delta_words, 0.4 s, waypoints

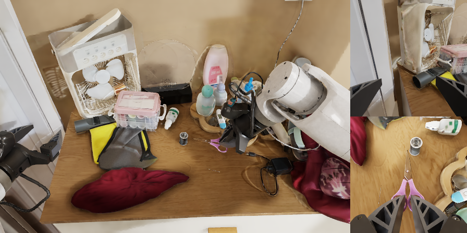R 139 600 417, -45 89 10, 23 0 97, 9. L -336 560 422, 22 28 94, 97 1 -23, 90. Camera 661, 1 76 65, 100 -1 0

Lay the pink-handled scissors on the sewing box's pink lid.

R left 124 up 53 away 73 tipnear 4 cw 12 tipright 1 close 9
